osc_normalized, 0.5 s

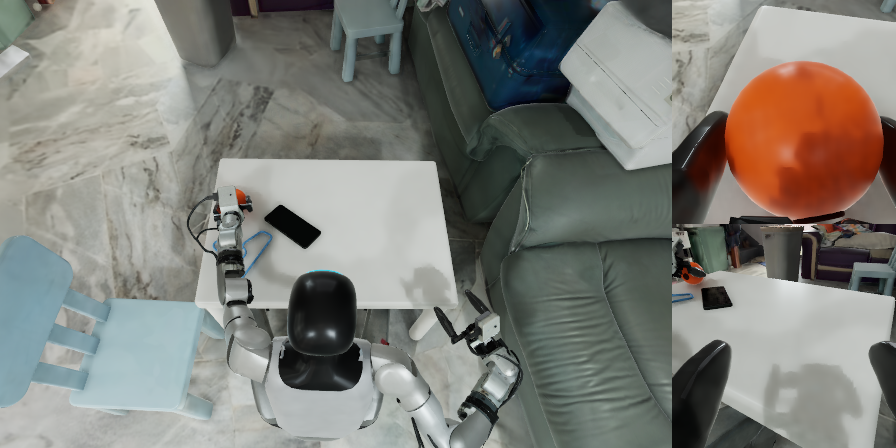R 166 -303 573, 85 53 -3, 53 -85 -1, 78. L 477 293 474, 86 20 -48, 23 -97 -1, 75. Camera -141 -17 1464, 49 0 -87, 5 -100 2

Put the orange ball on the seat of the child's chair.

[0.000, 0.000, 0.000, 0.000, 0.000, 0.000, -1.00, -0.079, 0.115, 0.213, 0.004, 0.000, 0.053, 0.12]
